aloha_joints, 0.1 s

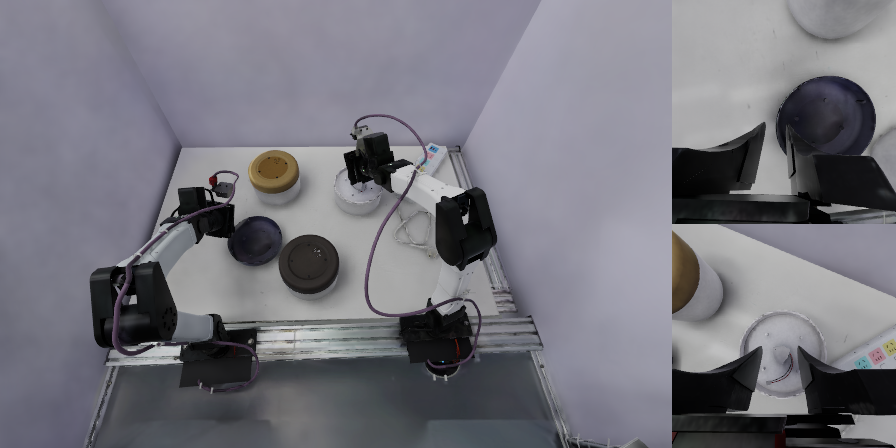R joints 20 107 79 -10 0 0, 483 -128 135, 75 27 -61, 34 -94 1, 56. L joints 3 82 46 -16 10 15, 340 301 70, 61 -15 -78, -26 -96 -2, 34. Camera -135 6 857, 51 -5 -86, -8 -100 2
[0.058, 1.438, 0.801, -0.281, 0.179, 0.268, 0.39, 0.357, 1.872, 1.382, -0.167, 0.005, 0.000, 0.65]

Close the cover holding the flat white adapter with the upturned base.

[0.066, 1.478, 0.734, -0.163, 0.185, 0.248, 0.39, 0.357, 1.872, 1.382, -0.167, 0.005, 0.000, 0.65]
